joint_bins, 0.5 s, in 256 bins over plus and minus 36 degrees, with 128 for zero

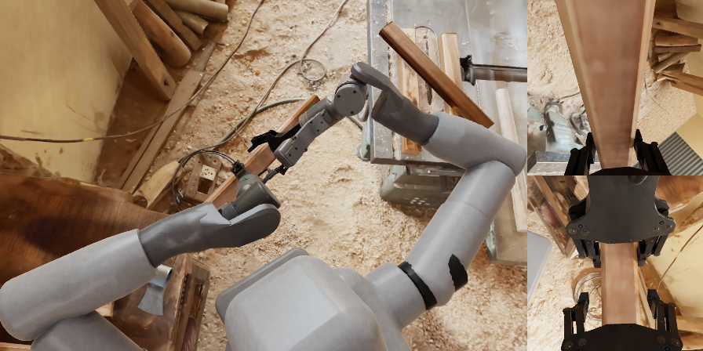R joints 66 70 -57 -111 31 9 67, 376 -120 226, 11 71 -69, 86 28 42, 71. L joints -116 15 93 -111 35 -64 -58, 362 -71 228, 47 -19 -86, 87 28 41, 44. Camera 118 29 1003, 27 -16 -95, -50 -87 0

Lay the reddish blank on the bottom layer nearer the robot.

128 128 128 128 128 128 128 107 128 128 128 128 128 128 129 0
